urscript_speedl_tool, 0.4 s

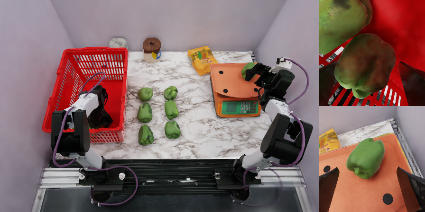R 481 757 606, 11 22 97, 96 21 -16, 102. L -319 909 363, -39 91 -11, 71 38 59, 103. Camera 959, 0 87 49, 100 0 0

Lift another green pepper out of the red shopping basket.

speedl(in_tool([0.000, 0.000, 0.000, 0.00, 0.00, 0.00]), a=5) # right
rq_move(3) # right
speedl(in_tool([-0.001, 0.000, 0.000, 0.00, 0.00, 0.00]), a=5) # left
rq_move(0) # left
